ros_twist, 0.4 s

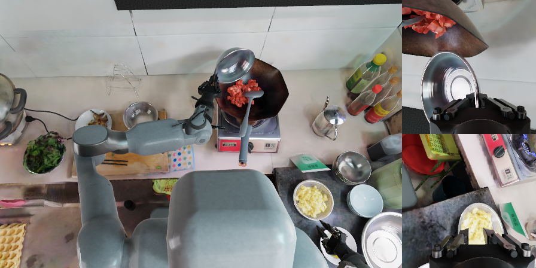R 89 -468 155, 69 13 -71, 70 -35 62, 27. L 672 -99 318, 93 -31 -21, 29 95 -11, 7. Camera 8 1 1255, 40 -3 -92, -4 -100 1

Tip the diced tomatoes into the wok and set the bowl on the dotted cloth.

right_twist: {linear: {x: 0.000, y: 0.000, z: 0.000}, angular: {x: 0.00, y: 0.00, z: 0.00}}
right_gripper: {position: 0.028}
left_twist: {linear: {x: -0.078, y: 0.144, z: -0.006}, angular: {x: -0.50, y: 0.84, z: 0.20}}
left_gripper: {position: 0.000}
